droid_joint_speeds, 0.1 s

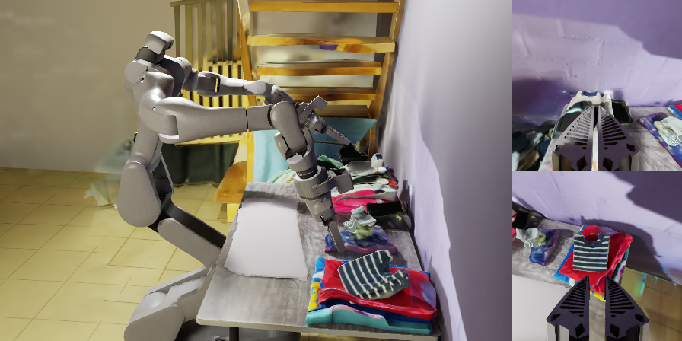R joints 8 -77 -73 -86 68 -70 26, 443 -433 208, 36 19 -91, 31 -95 -8, 36. L joints 82 75 -7 -120 -93 27 28, 493 345 262, 86 -9 -50, -4 -99 10, 7. Base. Camera 377 -1748 892, -11 93 -34, 99 12 0

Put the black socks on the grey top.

[0.00, 0.00, 0.00, 0.00, 0.00, 0.00, 0.00, 0.69, -0.43, -0.13, 0.64, -0.04, 0.07, -0.02, 0.23, 1.00, 0.000, 0.000, 0.00]
